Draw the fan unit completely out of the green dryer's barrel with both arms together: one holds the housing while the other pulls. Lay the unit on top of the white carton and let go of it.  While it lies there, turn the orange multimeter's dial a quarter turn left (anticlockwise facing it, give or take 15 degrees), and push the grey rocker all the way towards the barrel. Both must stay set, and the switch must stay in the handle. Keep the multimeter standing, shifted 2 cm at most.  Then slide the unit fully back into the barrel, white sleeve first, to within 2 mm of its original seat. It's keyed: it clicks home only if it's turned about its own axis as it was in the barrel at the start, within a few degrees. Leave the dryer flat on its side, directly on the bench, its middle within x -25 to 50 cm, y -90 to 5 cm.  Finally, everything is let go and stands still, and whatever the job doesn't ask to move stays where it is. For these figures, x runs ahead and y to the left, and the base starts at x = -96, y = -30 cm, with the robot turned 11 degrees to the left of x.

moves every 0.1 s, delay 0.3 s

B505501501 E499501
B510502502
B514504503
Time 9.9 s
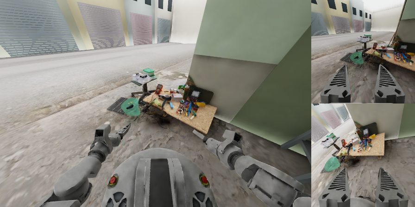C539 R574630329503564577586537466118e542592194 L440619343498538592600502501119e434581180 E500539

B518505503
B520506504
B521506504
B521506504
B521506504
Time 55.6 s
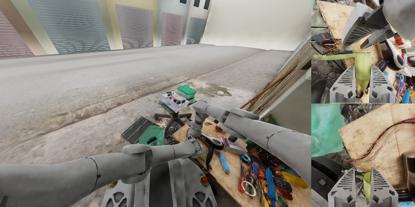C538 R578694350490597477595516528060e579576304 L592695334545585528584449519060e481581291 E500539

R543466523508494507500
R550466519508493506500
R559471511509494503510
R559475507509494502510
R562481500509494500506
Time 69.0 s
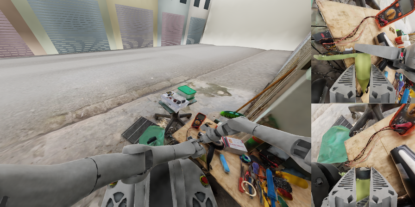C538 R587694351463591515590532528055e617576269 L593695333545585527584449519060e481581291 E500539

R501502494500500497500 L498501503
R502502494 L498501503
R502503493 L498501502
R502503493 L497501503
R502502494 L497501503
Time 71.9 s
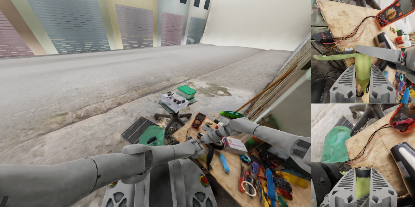C538 R587694350459590514589536528054e617576269 L592695333545585527584449519060e481581291 E500539

L499500503
L499500503
L499500503
L499500503
L499500503
L499500503
L499500503
L499500503
R500501503 L499500503
R498501506 L499500503
R499500505499499500514 L499500503500499500517
R499500504500499500510 L499500502500500500517
R500499503500500500505 L500500500500500500512
R500499502
R500499502 L501499498
R501499502 L501499498
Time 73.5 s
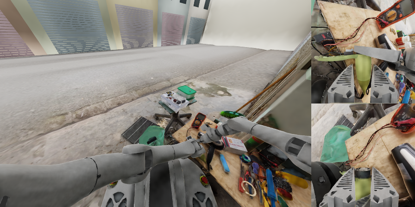C538 R587695351459590512589537528064e615576271 L592695334545585528584449520074e481581291 E500539

R501500502
R503494500 L497496498
R505489499 L495492496
R507483499 L493488496
R508480499 L491486496
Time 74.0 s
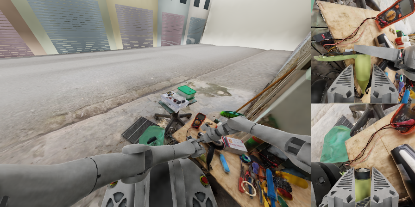C538 R587694351459590512589536528064e616576271 L592694334545585528584449519075e480581291 E500539

R510475502 L493482498
R511472504 L495479499
R511469507 L497476502
R510469508 L498474505
R507476507 L499480504
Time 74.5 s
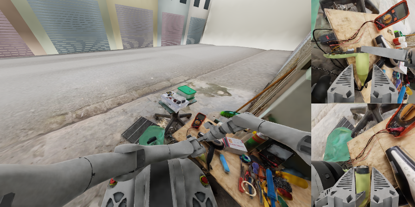C538 R591685350459590512589536528064e619571270 L589687332545585527584449520075e472584293 E500539

R505483505 L500487503
R502491503 L500494502
R500495503e499503498 L500497501e499496505
R499498502e499504498 Le499496505
R498504495 L500498502
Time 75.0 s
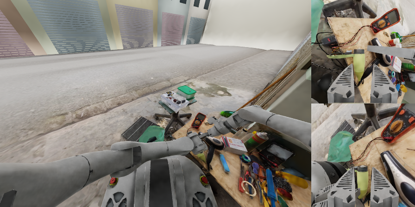C538 R595675353459591512589536528064e622566270 L588678333545585527584449519075e468584296 E500539

R499503496
R500502497
hold
hold
hold
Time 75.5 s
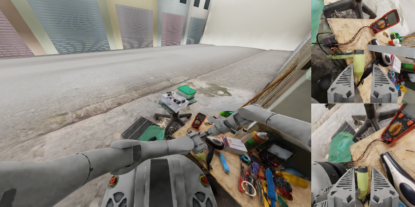C538 R595674353459590513589536528064e622567270 L588677333545585528584449520075e468583297 E500539

hold
hold
hold
hold
hold
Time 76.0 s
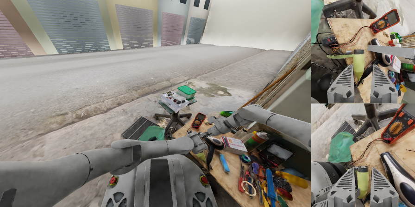C538 R594674353459590512589536528064e622567270 L588677333545585528584449520075e468583297 E500539

hold
hold
hold
hold
hold
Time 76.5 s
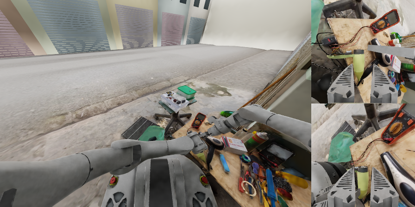C538 R594674353459590512589536528064e622567270 L588677333545585528584449520075e468583297 E500539

hold
hold
hold
hold
hold
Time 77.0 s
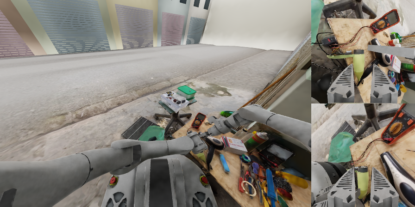C538 R594674353459590512589536528064e622567270 L588677333545585528584449520075e468583297 E500539

done
